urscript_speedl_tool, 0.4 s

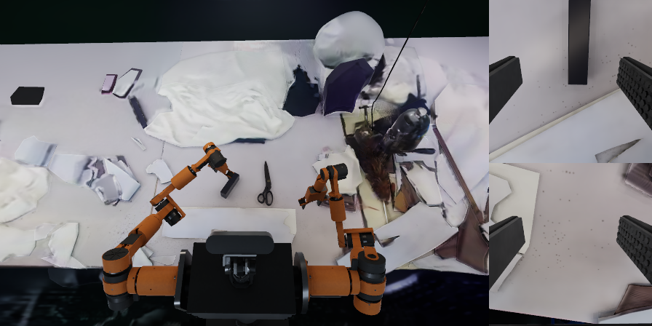R 296 1338 560, 0 100 0, 98 0 21, 71. L -141 1287 716, 9 98 16, 86 1 -51, 71. Camera 1472, -2 85 52, 100 2 0

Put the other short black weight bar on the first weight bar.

halt
